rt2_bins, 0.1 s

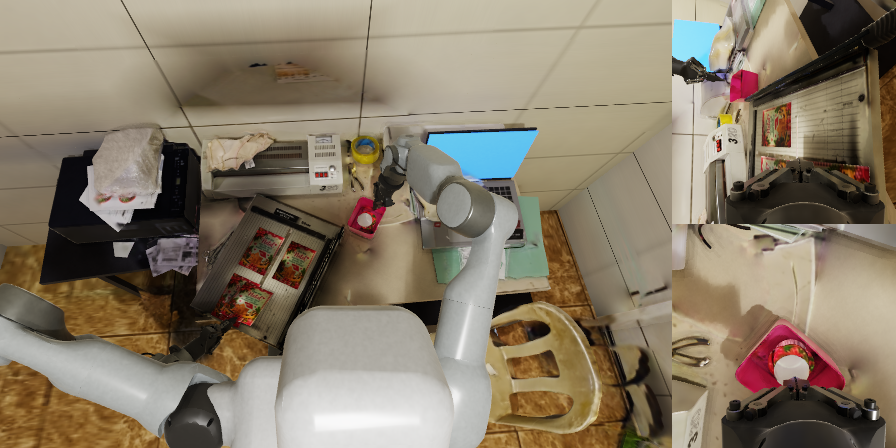R 587 -152 109, -5 20 -98, -96 -28 -1, 0. L 222 273 135, 65 -55 -53, -50 21 -84, 1. Camera 41 -11 1234, 40 -1 -92, -1 -100 1

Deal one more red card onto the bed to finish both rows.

0 128 128 128 128 128 128 255 125 116 126 129 128 126 255
